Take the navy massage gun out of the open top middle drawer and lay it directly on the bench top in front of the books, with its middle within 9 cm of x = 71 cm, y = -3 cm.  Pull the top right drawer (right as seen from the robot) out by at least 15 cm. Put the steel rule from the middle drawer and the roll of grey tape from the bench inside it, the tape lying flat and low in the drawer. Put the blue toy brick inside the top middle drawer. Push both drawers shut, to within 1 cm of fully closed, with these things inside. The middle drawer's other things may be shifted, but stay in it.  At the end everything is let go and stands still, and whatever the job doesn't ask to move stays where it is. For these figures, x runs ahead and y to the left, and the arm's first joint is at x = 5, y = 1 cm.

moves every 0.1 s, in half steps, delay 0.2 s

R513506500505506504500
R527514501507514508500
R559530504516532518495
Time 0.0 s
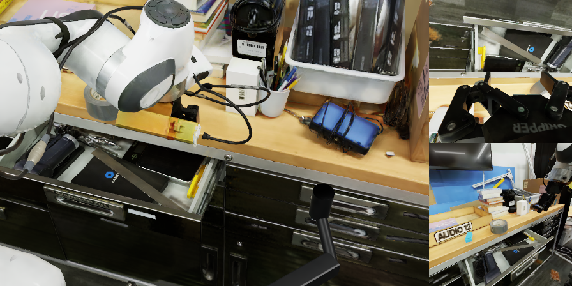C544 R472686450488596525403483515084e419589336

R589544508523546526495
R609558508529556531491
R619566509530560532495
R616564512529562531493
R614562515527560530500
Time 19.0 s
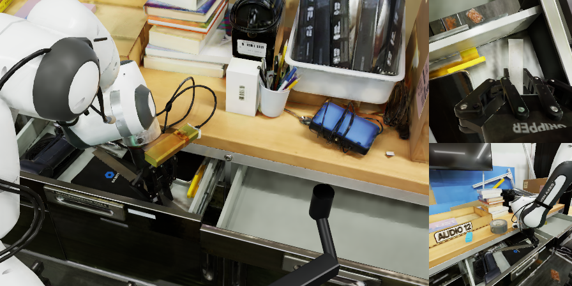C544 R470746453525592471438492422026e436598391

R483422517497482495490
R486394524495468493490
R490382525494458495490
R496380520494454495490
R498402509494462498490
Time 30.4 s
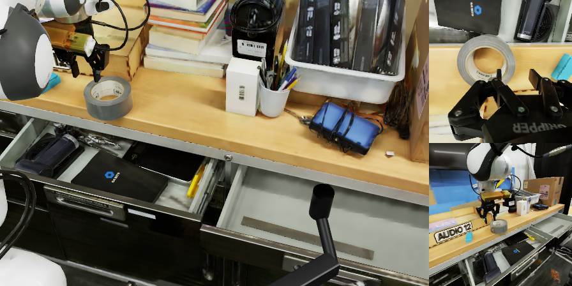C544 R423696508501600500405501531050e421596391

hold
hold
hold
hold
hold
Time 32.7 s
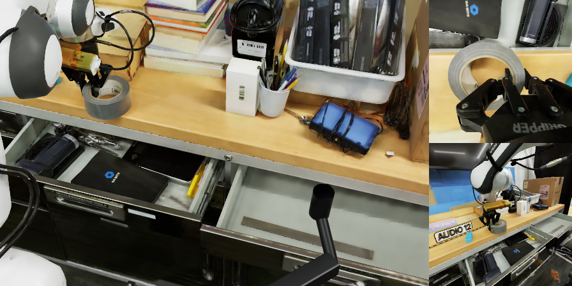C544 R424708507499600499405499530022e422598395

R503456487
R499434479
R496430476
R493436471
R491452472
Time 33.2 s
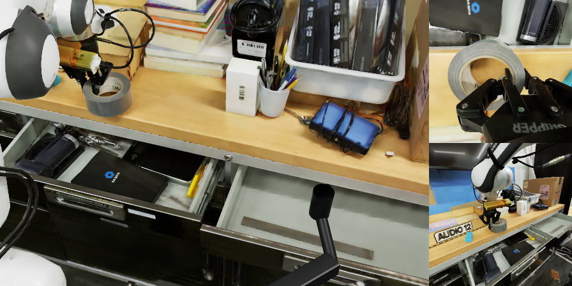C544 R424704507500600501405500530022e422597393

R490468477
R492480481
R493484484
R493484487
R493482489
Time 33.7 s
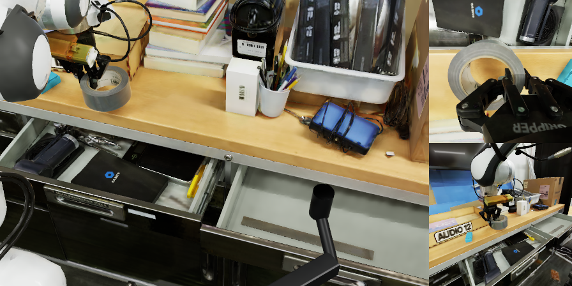C544 R424700505501600501405501530022e421595390

R495484493
R497490497
R499496502
hold
R500504503
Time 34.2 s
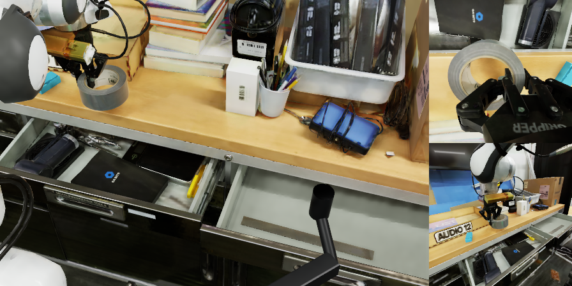C544 R423697503500600500405500530022e420594388

R500504503
R500504503
R500504503
R500504503
R499504504
R499504504
R499504504
R499502504
R499502504
R499500504
R499498504
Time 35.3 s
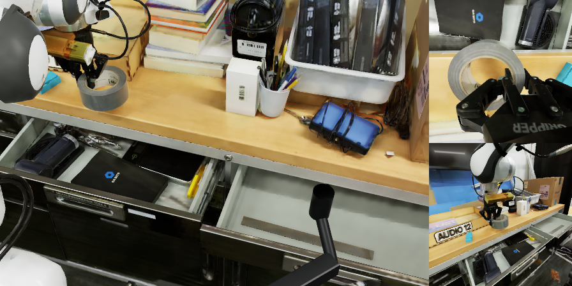C544 R423698503500600499405500530022e420594388

R499498504
R506498489
R511500473
R528502430
R542502387
R571502352
R593502334
R621504341505500497490
R641510354507500498490
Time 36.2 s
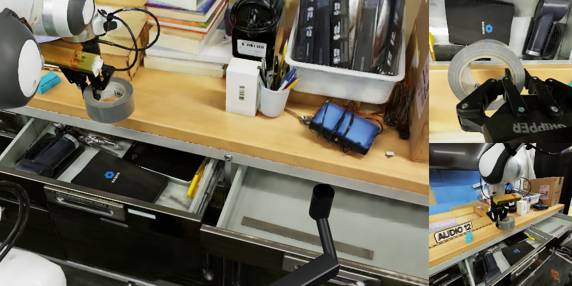C544 R432700489499600497405500530022e420591380

R654514380507500498490
R660520401507500498490
R662522417507500498490
R662524427
R662524433
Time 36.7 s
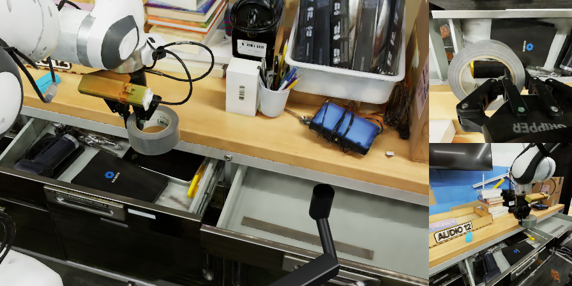C544 R462703468499600498405500531022e421588368

R664526437
R666528441
R669528447
R674528453
R677528456
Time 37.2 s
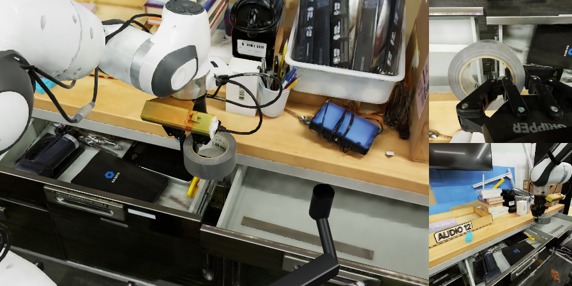C544 R493706454499600499405500531022e427589369

R679528457
R682530457
R682530457
R682530457
R683530455
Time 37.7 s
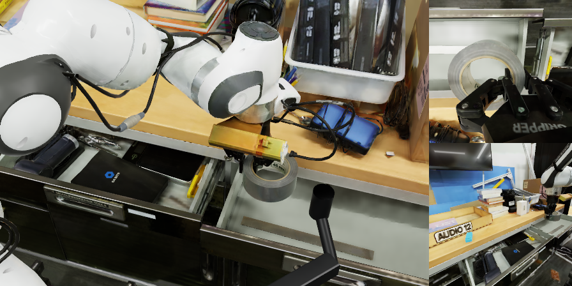C544 R522710444500600500405500531022e437593375

R681530454
R683530452
R684530451
R680530453
R679530454
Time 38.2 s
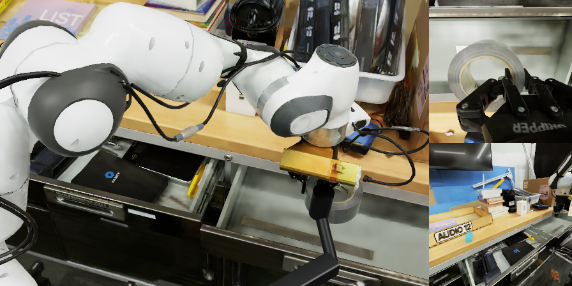C544 R557715432501600501405501531022e455604384

R668538458
R661544460
R639574468
R619598473
R588620484
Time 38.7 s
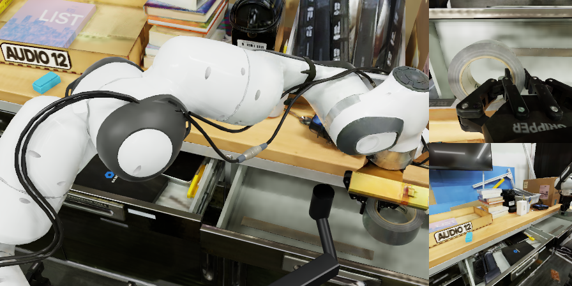C544 R585720423501600501405501530022e472622388

R562630491
R539614496
R530590498
R527560499
R527538496
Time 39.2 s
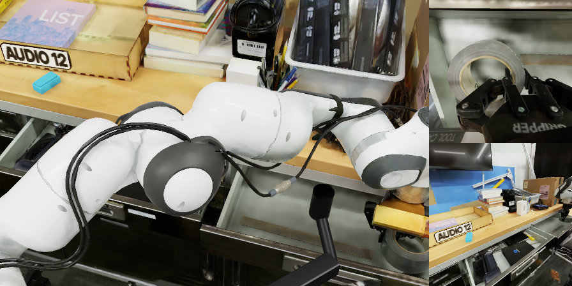C544 R594742421498600499404499529022e483640390

R523520493
R522508492
R519504489
R519502489
R516504490
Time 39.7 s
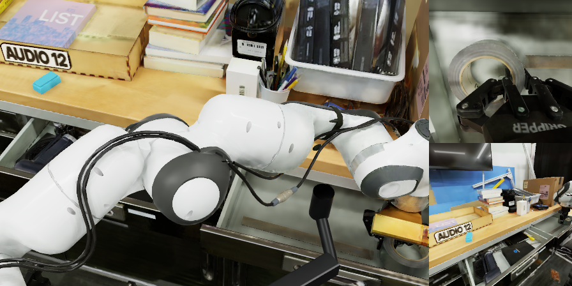C544 R595747422499600499404499529022e485646390

R514506489
R513506490
R508506493
R504502501
R501502506
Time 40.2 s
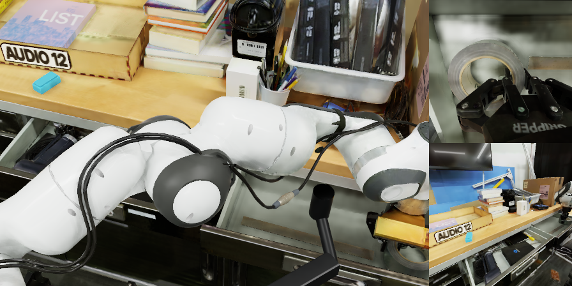C544 R597747420500600500405500530022e485646390

R499502504
R497502503
hold
hold
hold
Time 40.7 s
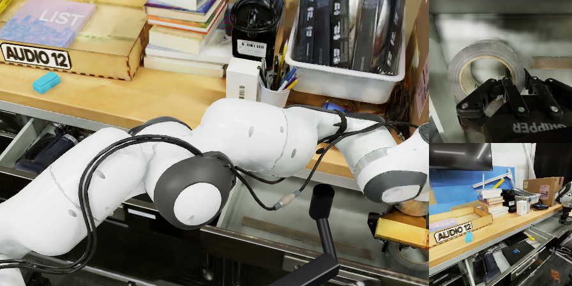C544 R597747421500600500405500530022e486646389

R497502500499500502529
R497500500499500502529
R497500500499500502529
R498500499499500502520
R498486496497500500511
R498472496
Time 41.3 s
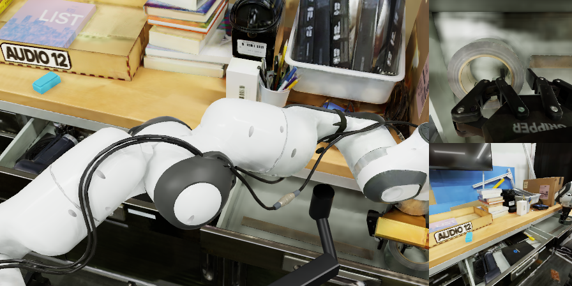C544 R597747421500600501405500530049e486646389

R495432493
R488398490
R468378482
R449372477
R417402472499500504500
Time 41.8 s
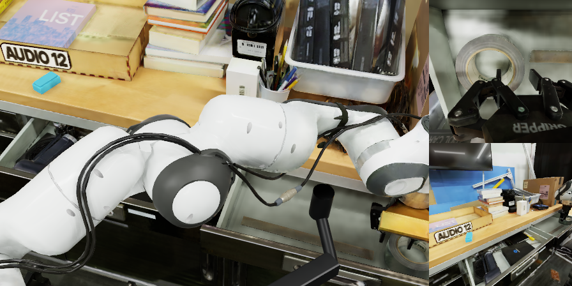C544 R599740422502600501405502530051e485644389

R390436468
R365468463501500506500
R354488461
R341496459503500503500e394356469
R332496457504500501500e390360458
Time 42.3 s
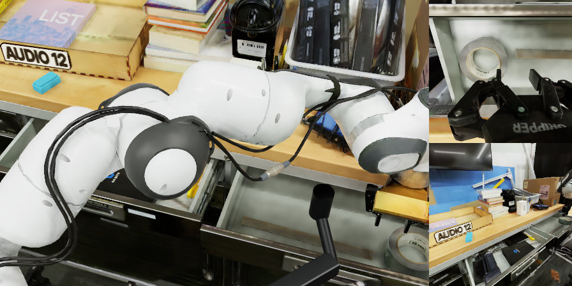C544 R589725420502600502405501530051e475626388

R319492454507500501500
R309488456507500501500
R299486456508498499500
R292486458508498499500
R285488454510498498500
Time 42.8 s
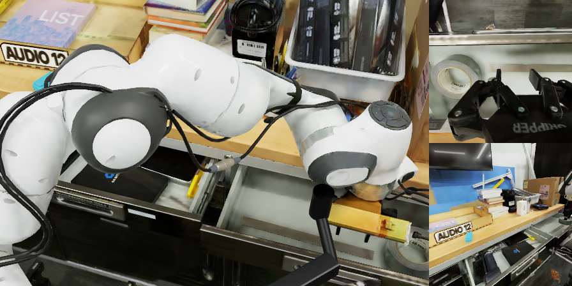C544 R566727415503600505405501531051e461608383

R280488454510498498500
R282494455510500498500
R285500457510500498500
R314526473510502498500
R342550488507502498500
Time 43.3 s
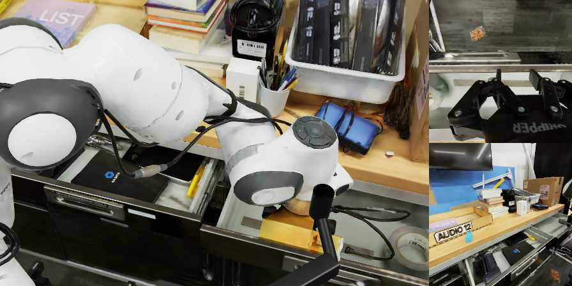C544 R538727410503600509404501529051e445595373

R385562505506504499500
R419564517503504500500
R455544528
R480526531503502500500
R493514531
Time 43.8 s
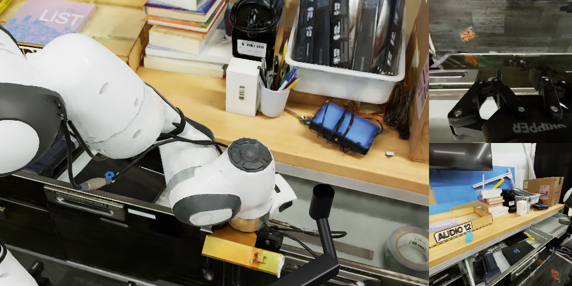C544 R516736411504599512404500529051e437591368

R502508530504502498500
R508506532
R508504538507500498500
R515504558511500496500
R519504575515500494500
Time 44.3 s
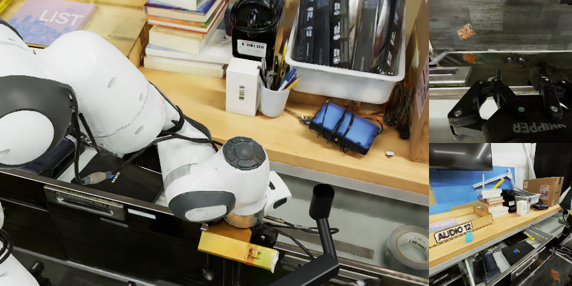C544 R515738415504599514405500530051e438592371

R528504599519500492500
R532504619522500492500
R538504631523500490500
R540506638523500490500
R541506636522500492500
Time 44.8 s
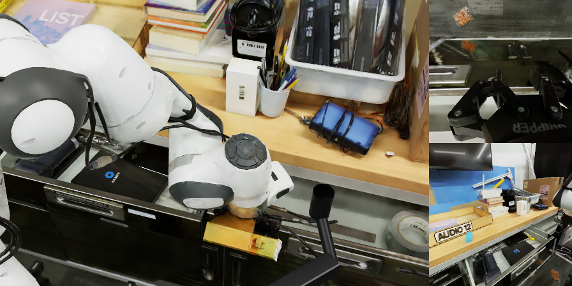C544 R520738430508596525405500530051e442595378

R541506634521500494500
R538506621517500495500
R539506611513500497500
R531506589507502498500
R526506570
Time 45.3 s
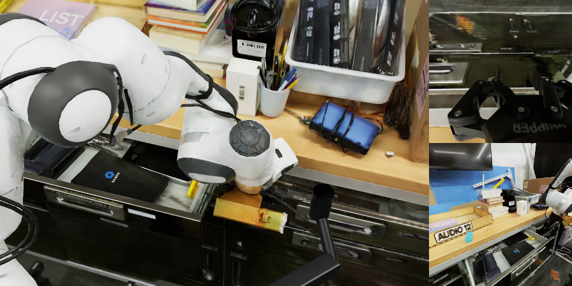C544 R526738452512592537404500529051e447600386

R518504551
R514504537
R508502525
R506502515
R502502510
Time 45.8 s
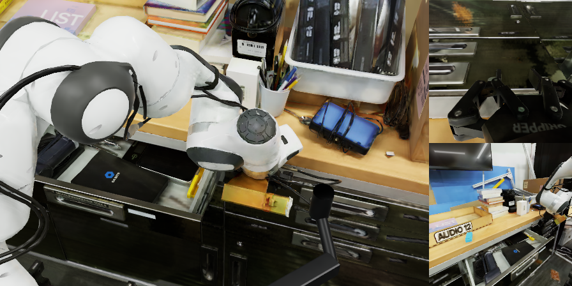C544 R529739462512591539404500530051e450604390

R501502506
R501500506
R501500506
R499500504
R499500504
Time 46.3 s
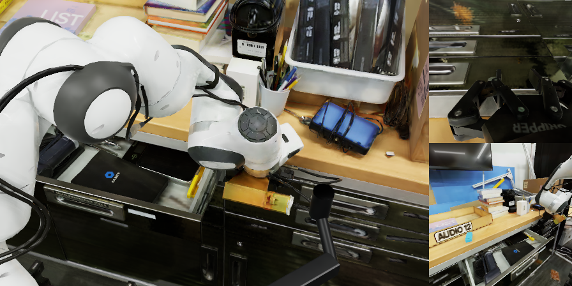C544 R530739462512591538405500530051e451604391

R499500504
R499500504
R499500504
R499500504
R499500504
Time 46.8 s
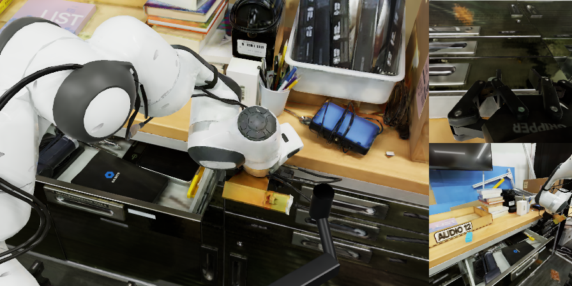C544 R530739462512592538405500530051e450604392

R498494490499504502500
R495490475495508503500
R479476465491512505500
R460464454487514507500
R414440469488514508500
R372420484490512510500
R336408499492510509505
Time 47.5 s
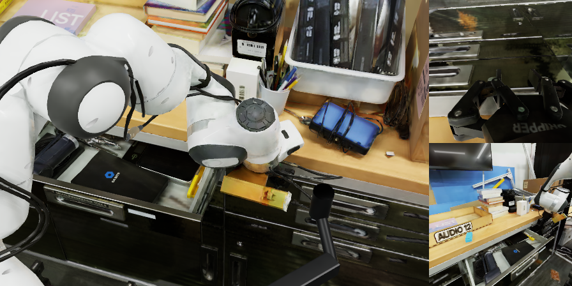C544 R529737461515594531407502537051e446602391

R319402508494508511505
R313404506496508512506
R319408501496510512500
R326410506494510511500
R328414510494510511500
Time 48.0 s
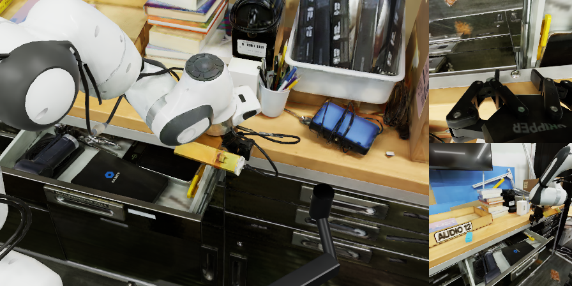C544 R502721471514596526410502543058e432594382

R328422518494510508500
R329430524494508508500
R332446526489508507500
R341454528489508507500
R349464537488510506500
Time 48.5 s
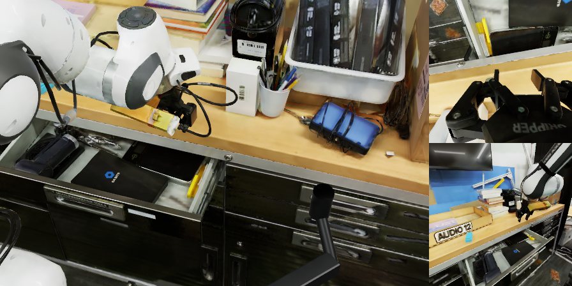C544 R470706482511597523412499548058e424589371

R354470544486510504500
R358478552486510504505
R362488563485508503505
R365498571485508503500
R367506575483508505500
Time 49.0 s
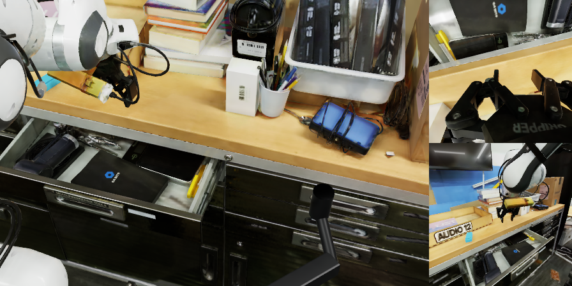C544 R438698495509598519415497553063e419589373

R369508579483510505500
R369508582483510502500
R378510581484508500500
R382512579486508501500
R405522567486506501500
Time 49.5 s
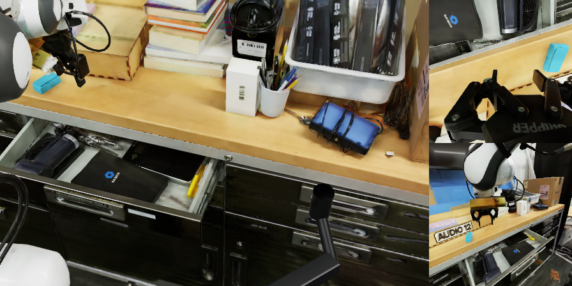C544 R409697511507599514418498558063e416594388

R425530555489504501500
R457532537490502500500
R477530522491500498500
R498518506491500498500
R509508495493498497500
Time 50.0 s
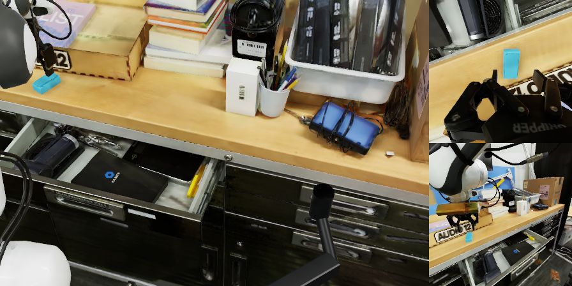C544 R391701523506599511420498560063e412601401

R514502489493498497500
R515500484493498497500
R514500480493498499500
R514502480493498499500
R512502482494498498500
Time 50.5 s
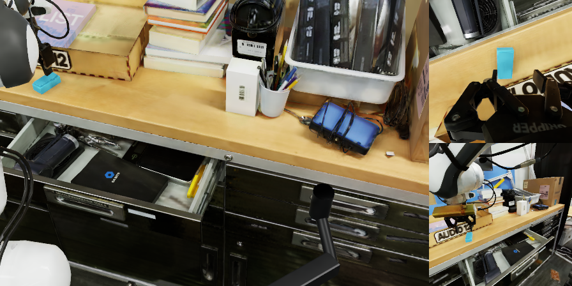C544 R390701524506599510420499560063e411603404

R511500486
R509498492
R505496494
R504496495
R501496496
